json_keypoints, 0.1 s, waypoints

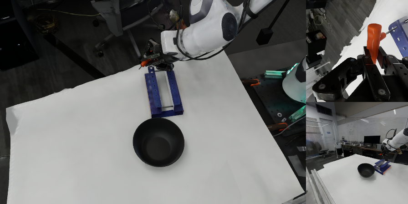R 622 -149 148, 56 -42 -71, -50 51 -70, 19. Camera 745 427 840, -13 -50 -86, -97 25 0
{"arm": {"points": [554.9, -98.1, 233.1, 632.0, -159.0, 161.5, 612.3, -138.7, 133.9]}}

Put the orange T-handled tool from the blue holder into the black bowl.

{"arm": {"points": [539.5, -97.8, 249.9, 613.4, -153.1, 172.6, 603.9, -142.5, 158.4]}}
